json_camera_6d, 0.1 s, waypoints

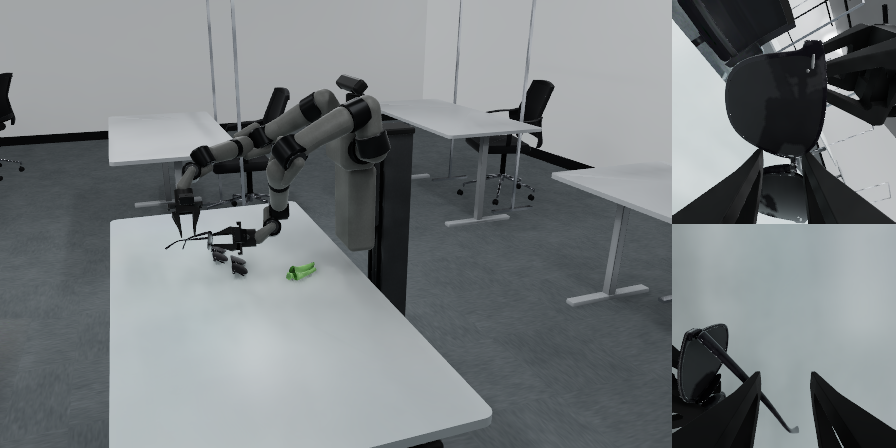R -451 28 1799, 13 99 -11, -95 9 -30, 35. L -386 50 1851, -99 6 -13, -7 -99 11, 28. Base. Camera 840, 0 -94 -34
{"right": {"position": [-0.451, 0.028, 1.799], "rotation": [0.289, -0.145, -0.946, -0.949, 0.091, -0.303], "gripper": 0.035}, "left": {"position": [-0.386, 0.050, 1.851], "rotation": [0.123, -0.117, -0.985, -0.070, -0.992, 0.109], "gripper": 0.028}, "base": [0.000, 0.000, 0.000]}

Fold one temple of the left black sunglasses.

{"right": {"position": [-0.438, 0.030, 1.813], "rotation": [0.178, -0.137, -0.974, -0.975, 0.109, -0.193], "gripper": 0.035}, "left": {"position": [-0.386, 0.049, 1.853], "rotation": [0.121, -0.104, -0.987, -0.065, -0.993, 0.097], "gripper": 0.023}, "base": [0.000, 0.000, 0.000]}
